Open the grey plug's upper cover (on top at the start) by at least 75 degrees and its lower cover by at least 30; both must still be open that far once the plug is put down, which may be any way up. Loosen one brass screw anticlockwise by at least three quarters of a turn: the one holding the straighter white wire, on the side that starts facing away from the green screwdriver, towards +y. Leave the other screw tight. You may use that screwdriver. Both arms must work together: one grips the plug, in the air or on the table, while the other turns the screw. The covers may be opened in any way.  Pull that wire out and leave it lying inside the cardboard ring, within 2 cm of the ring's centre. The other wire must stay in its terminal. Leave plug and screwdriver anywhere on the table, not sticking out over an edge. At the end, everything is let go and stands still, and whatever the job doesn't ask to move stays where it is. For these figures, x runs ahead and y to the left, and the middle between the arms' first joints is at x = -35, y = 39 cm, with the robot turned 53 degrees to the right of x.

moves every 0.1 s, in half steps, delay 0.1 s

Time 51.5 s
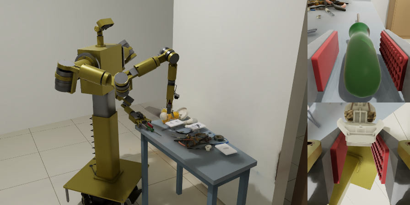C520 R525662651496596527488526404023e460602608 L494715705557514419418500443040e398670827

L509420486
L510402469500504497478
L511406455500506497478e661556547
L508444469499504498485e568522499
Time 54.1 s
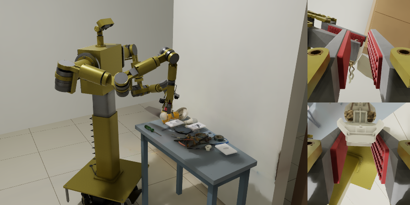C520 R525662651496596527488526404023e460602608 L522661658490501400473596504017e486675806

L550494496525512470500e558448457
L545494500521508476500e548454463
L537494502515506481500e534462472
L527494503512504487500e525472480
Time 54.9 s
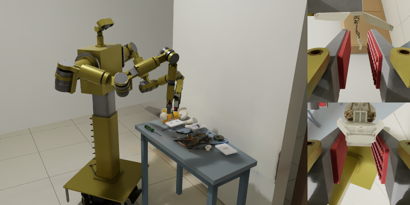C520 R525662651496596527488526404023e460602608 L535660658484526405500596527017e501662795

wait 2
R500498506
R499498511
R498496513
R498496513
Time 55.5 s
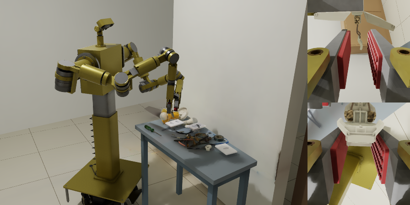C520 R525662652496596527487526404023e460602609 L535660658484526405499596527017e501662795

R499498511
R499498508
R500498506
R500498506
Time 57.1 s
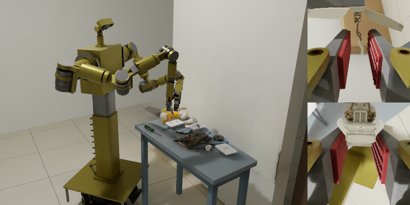C520 R524660658496596527487526404023e461599611 L535660658484526405499596527017e501662795

R500498506
hold
hold
hold
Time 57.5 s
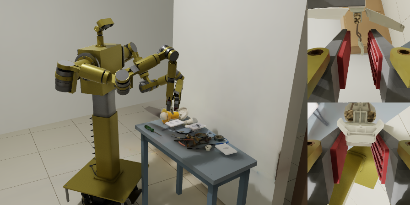C520 R524660658496596527487526404023e461599612 L535660658484526405499596527017e501662795

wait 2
L500500500500500500495
L500500500500500500495
L500500500500500500495
L498500501500500500495
L500502500500500500495
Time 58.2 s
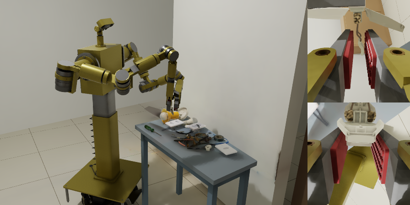C520 R524660658496596527487526404023e461599612 L535660658484526405499596527010e501662795

L500500500500500500495
hold
hold
hold
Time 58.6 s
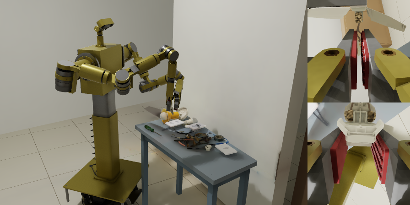C520 R524660658496596527487526404023e461599612 L535660658484526405499596527003e501662795

L504502499500500500506
L510502499
L510500499
L510500499e527486522
L509500498e531484526
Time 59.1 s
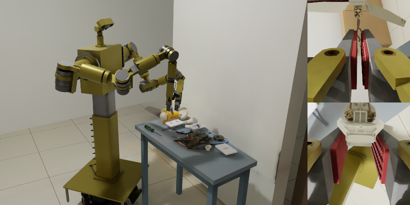C520 R524661658496596526487526404023e461599612 L536660658484526405499596527003e502661795

L508504501
L507502502
L511492501
L515482502
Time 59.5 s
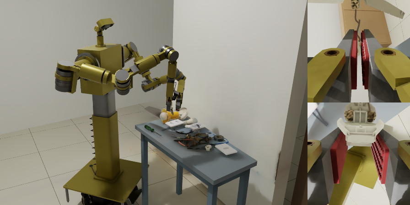C520 R524661658496596526487526404023e461599612 L538661658484527405499596527003e506658798

L510486502e521484511
L504496502e515490514
hold
hold
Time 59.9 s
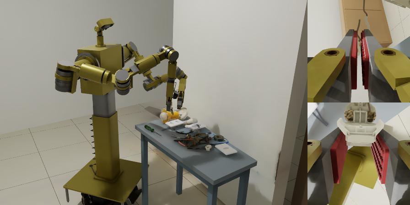C520 R524661658496596526487526404023e461599612 L540659659484526405500596527003e508656799

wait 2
L502506499e499500498
L503522497506500495500e498500494
L504546499514500488500e498498491
L507566499520500483500e497498487
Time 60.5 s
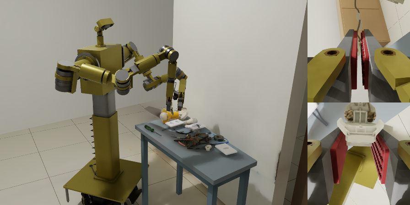C520 R524661658496596526487526404023e461599612 L541662658485530406502595530003e508656799

L514582504525498480500e495498483
L519590507530498476500e493498480
L526592512532498472500e493496477
L536592519533498468500e492496475
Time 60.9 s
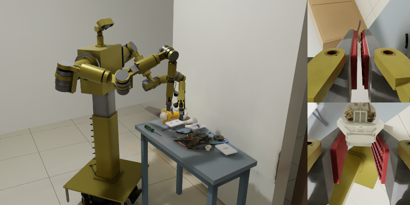C520 R524661658496596526487526404023e461599612 L545680660493550414517586549003e507655795

L545586527535498464500e490496474
L550574530536496463500e490494474
L556560533534496462500e492494473
L562542534532496461500e490494474
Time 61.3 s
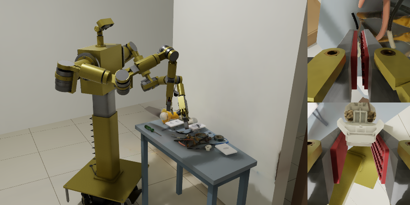C520 R524661658496596526487526404023e461599612 L556698666512570430536562569003e505655790

L560524532529496464500e490492474
L559510531528496465500e490494474
L553498528525494468500e491494478
L545488521517496471500e493496483
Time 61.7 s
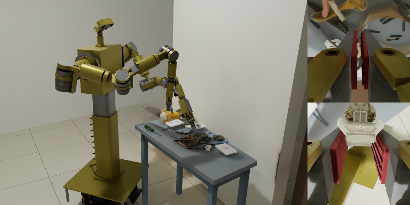C520 R524661658496596526487526404023e461599612 L569703674536578448547534582003e503653785

L539484517514498477500e494498487
L526488512511498482500e495496488
L514492507506498489500e498498494
L505498503e499500498
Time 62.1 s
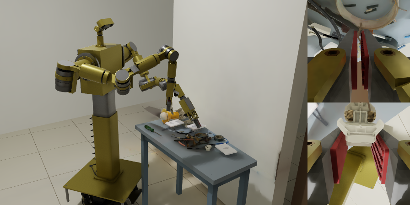C520 R524661658496596526487526404023e461599612 L577700677549575456549518585003e502653782

hold
hold
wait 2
L503518495e500500500
L514560485e503496497
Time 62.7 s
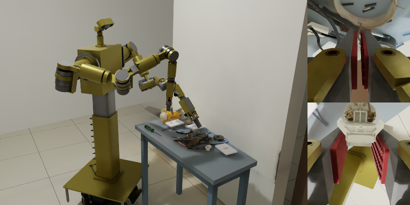C520 R524661658496596526487526404023e461599612 L577700677550575457549517586003e502652782

L519590486e505492496
L514574495e503494497
L506532500e502498499
L501506502
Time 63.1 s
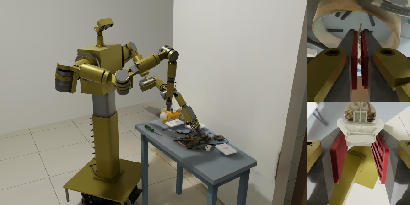C520 R524661658496596526487526404023e461599612 L580715675550576458549516586003e503651781

hold
hold
hold
L500500500500500500518
L500500500500500500518
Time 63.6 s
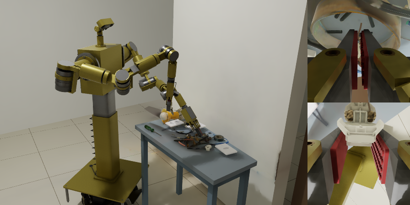C520 R524661658496596526487526404023e461599612 L580715675550576458549516586004e503651781

L500500500500500500515
hold
hold
hold
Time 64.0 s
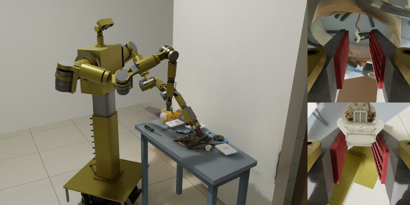C520 R524661658496596526487526404023e461599612 L580715675550576458549516586020e503651781

hold
L488482511
L476462521
L462444533
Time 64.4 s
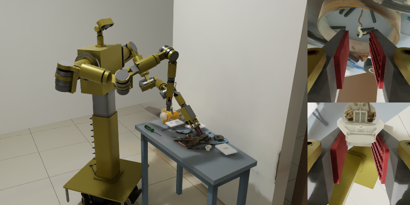C520 R524661658496596526487526404023e461599612 L579712676550575457548516586020e503653783

L452428542e511520546
L456434538e513512539
L465446530
L479468513
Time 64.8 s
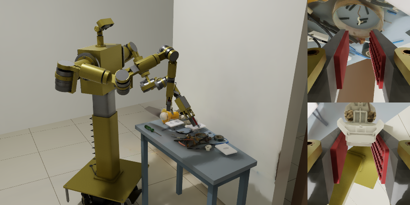C520 R524661658496596526487526404023e461599612 L570698684550575457549516586020e504656790

L495494504
hold
hold
hold
